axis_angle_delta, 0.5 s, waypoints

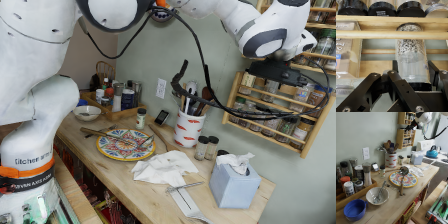R 727 -304 406, 72 12 -68, -14 99 2, 46. Camera -80 -530 508, 69 62 -37, 71 -68 17

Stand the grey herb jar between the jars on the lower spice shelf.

position: -0.4 -0.8 -0.2; rotation: -0.51 0.36 -0.78 2.2; gripper: 0.6
